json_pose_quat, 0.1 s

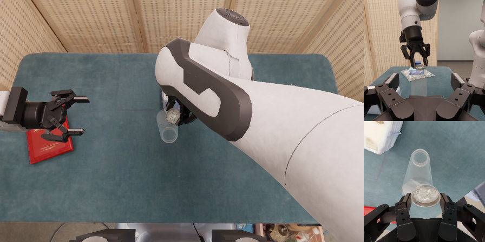R 421 -9 232, -22 34 -91, -85 -53 0, 47. L 395 237 277, 2 -100 0, -100 -2 0, 85. Camera 154 -24 860, 36 -1 -93, 1 -100 1
{"right": {"position": [0.421, -0.009, 0.232], "rotation": [0.099, -0.856, 0.472, 0.184], "gripper": 0.047}, "left": {"position": [0.395, 0.237, 0.277], "rotation": [0.496, 0.504, -0.495, 0.505], "gripper": 0.085}}

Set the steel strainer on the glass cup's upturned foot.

{"right": {"position": [0.426, 0.012, 0.225], "rotation": [0.108, -0.847, 0.482, 0.196], "gripper": 0.007}, "left": {"rotation": [0.496, 0.504, -0.495, 0.504]}}
